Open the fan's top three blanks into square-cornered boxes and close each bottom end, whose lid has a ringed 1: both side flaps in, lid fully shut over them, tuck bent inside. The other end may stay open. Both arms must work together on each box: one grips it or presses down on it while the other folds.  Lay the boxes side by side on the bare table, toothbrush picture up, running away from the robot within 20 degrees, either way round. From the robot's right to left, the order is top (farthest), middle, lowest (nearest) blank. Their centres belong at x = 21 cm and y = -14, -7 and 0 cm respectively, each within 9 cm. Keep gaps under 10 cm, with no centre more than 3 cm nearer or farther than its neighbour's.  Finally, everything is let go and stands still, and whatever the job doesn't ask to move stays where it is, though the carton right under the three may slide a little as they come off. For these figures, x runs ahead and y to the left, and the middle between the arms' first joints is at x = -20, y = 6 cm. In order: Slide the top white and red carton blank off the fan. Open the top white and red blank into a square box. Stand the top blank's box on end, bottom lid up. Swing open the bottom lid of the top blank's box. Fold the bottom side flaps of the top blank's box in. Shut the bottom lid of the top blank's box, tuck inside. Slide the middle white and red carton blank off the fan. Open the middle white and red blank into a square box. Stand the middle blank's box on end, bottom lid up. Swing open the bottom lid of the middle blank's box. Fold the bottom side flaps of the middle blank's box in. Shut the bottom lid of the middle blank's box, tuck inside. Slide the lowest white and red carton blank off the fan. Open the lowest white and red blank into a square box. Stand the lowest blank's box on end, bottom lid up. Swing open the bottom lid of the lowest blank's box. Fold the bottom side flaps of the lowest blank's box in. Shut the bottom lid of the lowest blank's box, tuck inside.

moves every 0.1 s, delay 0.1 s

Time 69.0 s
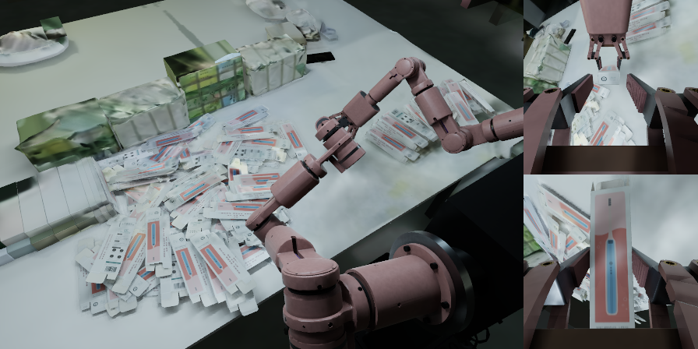C550 R561712466448586500564538434048e641672424 L557682441524569568564542435049e501670356

L501495498
hold
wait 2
R503500503502500499490e502502500
R511502511507498498490e507508503
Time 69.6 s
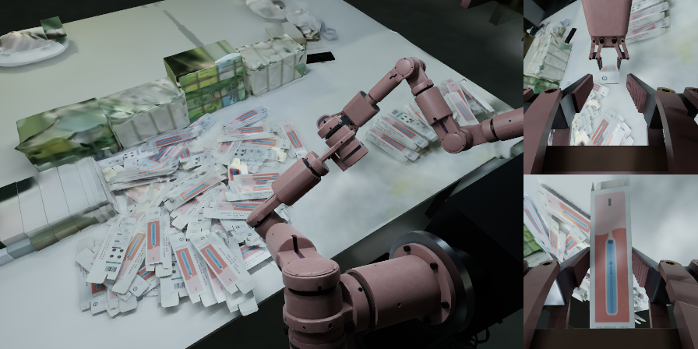C550 R561711465449586500564539434048e643673425 L557681441524569568564542435049e502669356

R522505519513495497490e516515507
R533508524517492494490e524521511
R540510524521489492490e531524514
R544512518524485490490e538527513
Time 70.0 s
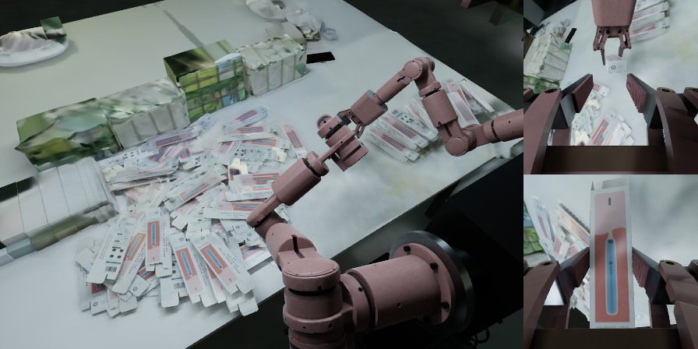C550 R574714475454587517575548454048e652680428 L557681441524569568564542435049e502669356

R547515508525481488490e544527513
R549518497524477486490e548525512
R550521486521475484490e549521510
R549523476519474483490e550517508
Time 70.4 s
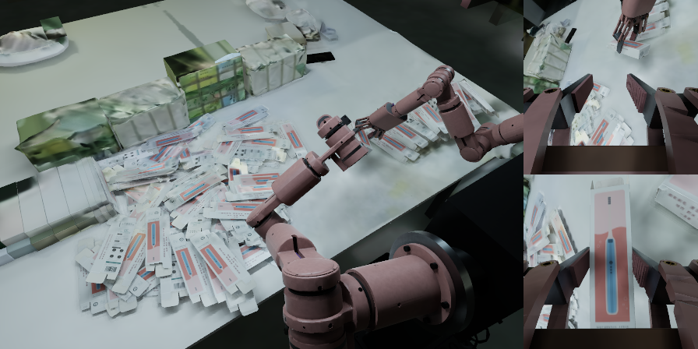C550 R595721474464587534592539500048e671691433 L557681441524569568564542435049e502669356

R546523470516474484490e548513507
R544522468512475486490e544509505
R539519470509479488490e538506503
R531515475506484490490e527502502
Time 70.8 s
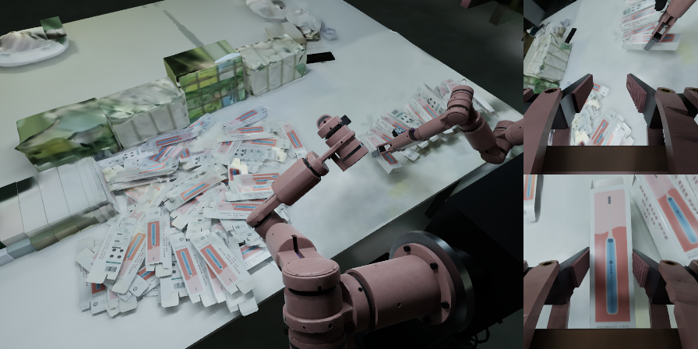C550 R614730460469587539590514540048e689695435 L557681441524569568564542435049e502669356

R519510484503490494490e516501501
R507504496501497498490e506500501
hold
hold
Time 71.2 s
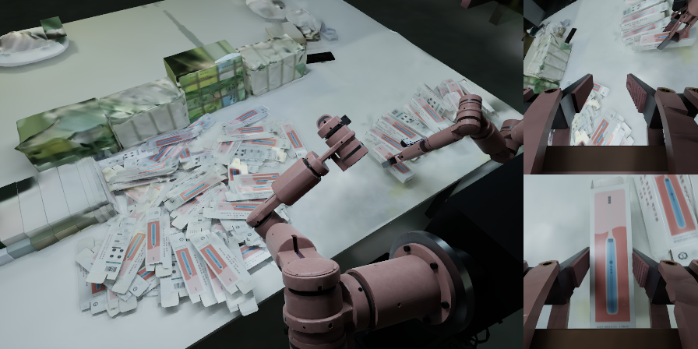C550 R618733456470587539587508548048e695696435 L557681441524569568564542435049e502670356

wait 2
R500503500 L495503497499498499494
R500506499 L491506495499496498494
R500507499499500500490 L490508494499495498495
R500507500 L490508494498495498500
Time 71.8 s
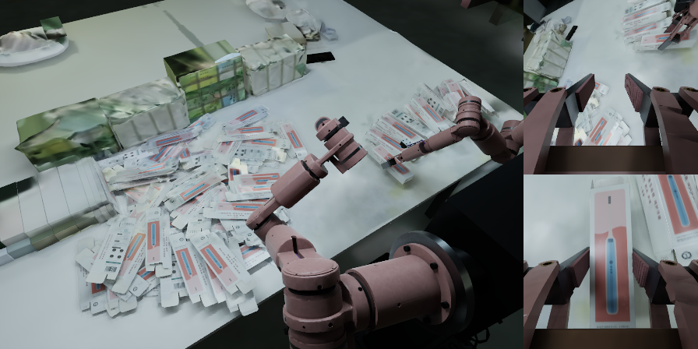C550 R618734456470587538587509549048e696696435 L554682440522569569568539438044e501671355

R501507500 L490508494498496497500
R501505499 L492506495498497498500
R500504499 L492507496498496498492
R500504500 L491508497498495498492
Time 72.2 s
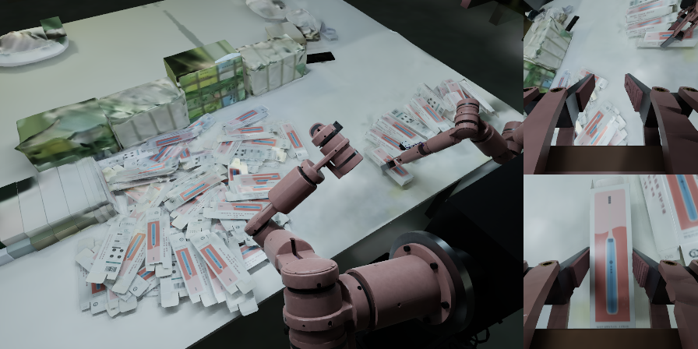C550 R618737456470588538587509549048e697697434 L550686437520571568574535442039e500674352

R500504500 L490510497498495498495
R500504500 L490509497499495498500
R501504500e503498504 L489510496498495498500
R501503500e503498504 L491508497498496498500
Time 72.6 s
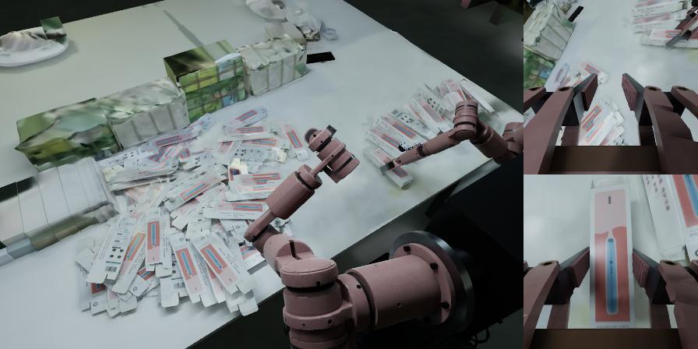C550 R619739456470588538587509548048e698697434 L546690436518572567578531446037e500677350

R501502500 L492508498498497498493
R500502500 L491510498498496498493
L490510498498495498495
R500501500 L490510498498495497500
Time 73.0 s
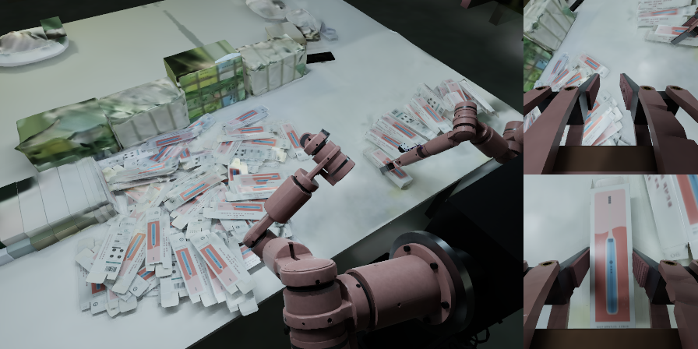C550 R618739456470588538587509549048e699697434 L543693435516573566582527450030e499679348

R500501500 L490510498498495497500
R500501500 L491509498499496498500
R500501500499500500514 L491509498499496498492
R500501500499501500511 L491511498498496498492
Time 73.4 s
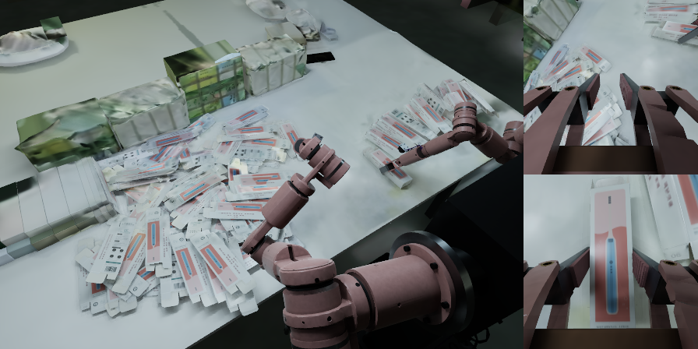C550 R618740456470588537587509548053e699697434 L538698434514574566587523456025e498682345

R500500501500501500508 L491511498498496498495
L491511499498495498500
L491510499498495498500
L491509498498496498500
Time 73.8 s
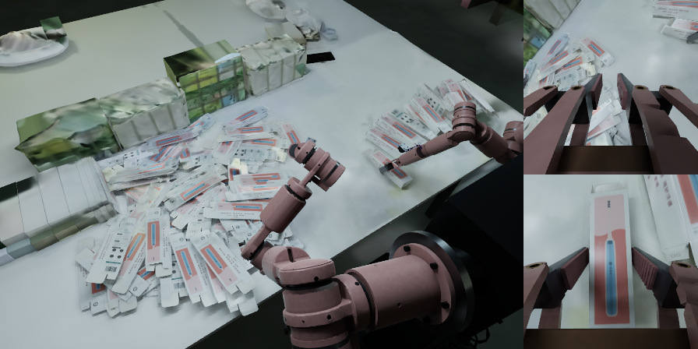C550 R618740456470588538587509548058e699697434 L534701434512575565590519461022e498684343

L492510499498496498493
L491511499498495498493
L491511499498495498495
L492511499498496497500
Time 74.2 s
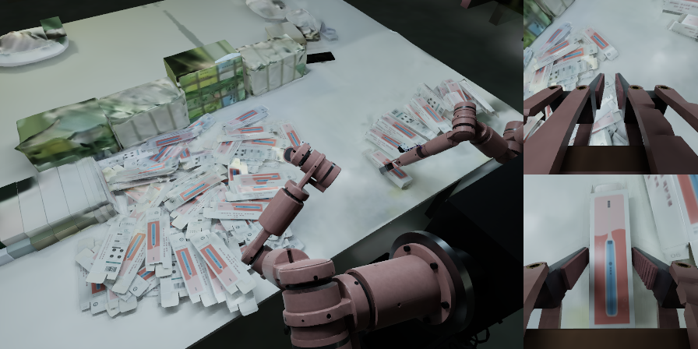C550 R618740456470588538587509548058e699697434 L530706434509577563594515468016e498686341

L491511499498496497500
Re502497505 L492511499499495498500
R500495500e499496507 L493511499499495498493
R501491501 L493512499498496498494
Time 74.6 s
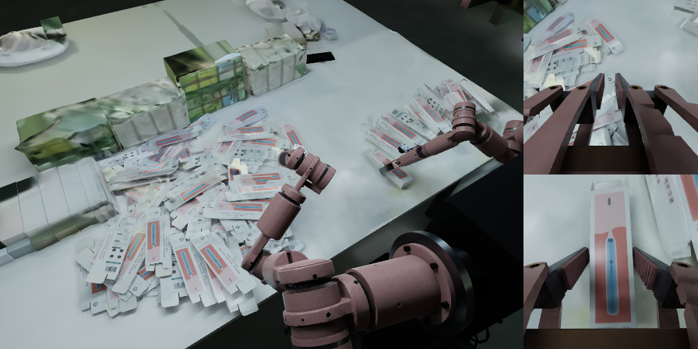C550 R619739456471588537587509548058e698696435 L527710433508578562596511474012e498688339

R499489500 L492512499498495498500
R499489500 L492512499498495498500
R499489500 L493512499497495497500
R500491500 L494509500498496498500
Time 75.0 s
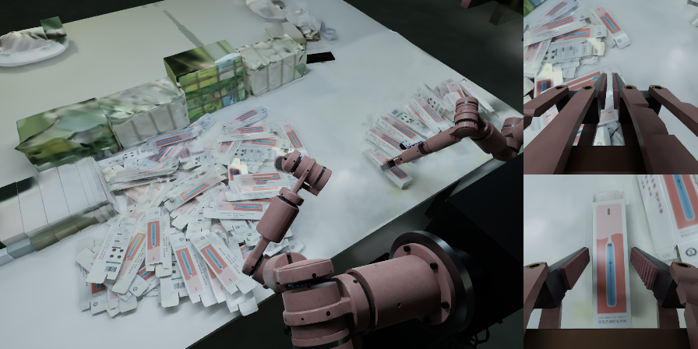C550 R619735456471588537588508548058e696695437 L523715433506580560598507481008e499689337

R499491500 L496508500499497498492
R499490500 L496511499498496498492
R499490500 L496511500498495498500
R500491500 L497509500499496498500
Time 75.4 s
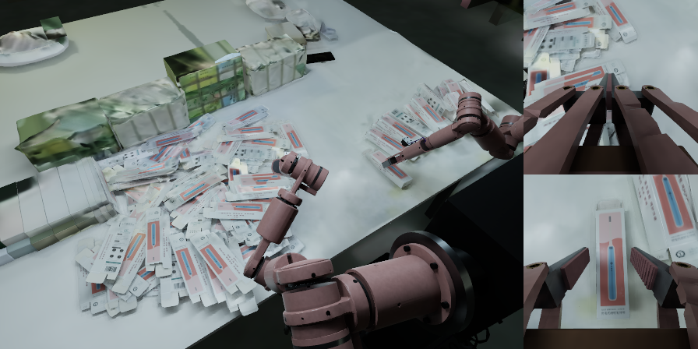C550 R619730456471588537588509548058e693693439 L521720433505581559599504487000e500691336

R500492500e497493509 L497509499499497498500
R499492500e497493510 L498508500498497498500
R500493501 L498507500498497499500
R500496501 L498504500
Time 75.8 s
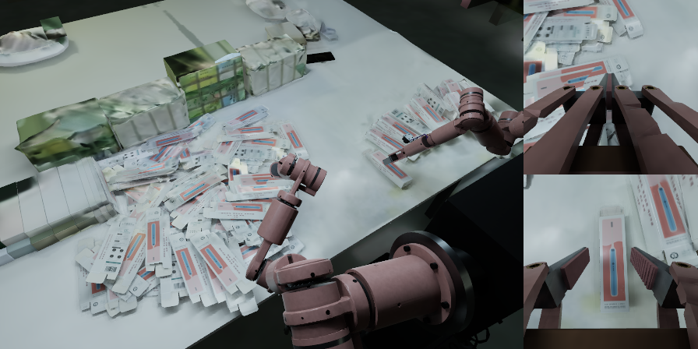C550 R618727456471588537587509548058e692692441 L520723433504582557600501491000e500691335

R500496500500500500488
R500495500500500500488
R499495500500500500491
R500495500
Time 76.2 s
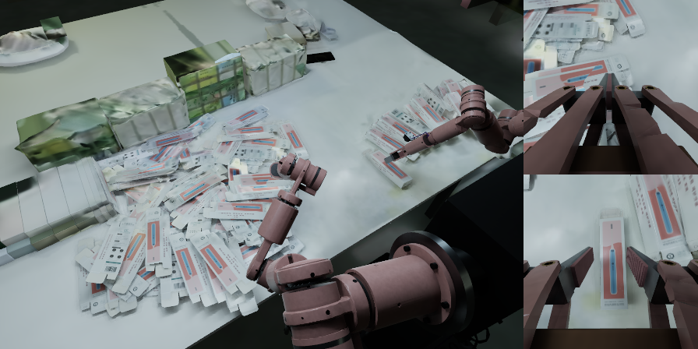C550 R619726456471588537587508548046e691691442 L520723433504582557600501492000e501691335

R500496500
R499496500
R499496500e500494508
R500497500e501494508
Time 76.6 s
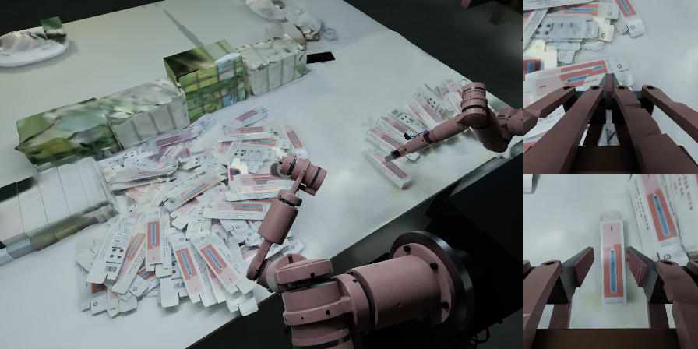C550 R618724456470588537587509548046e689690443 L520723433504582557600501492000e501691335

R501497501
R500497500
R500498500
R500498500
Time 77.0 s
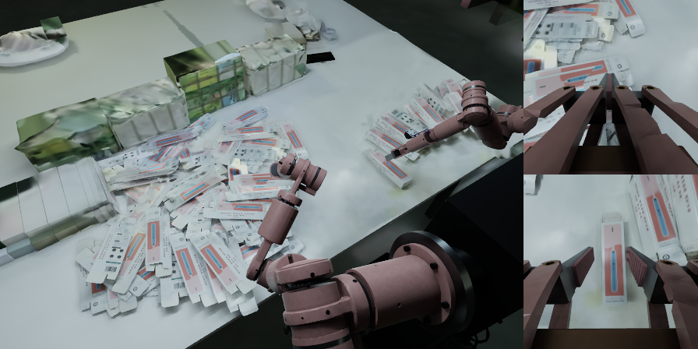C550 R619723456471588537587509548046e689689445 L520723433504582557600501492000e501691335

R500497500
R500497500
R500498500e501494507
R500498500e502494507
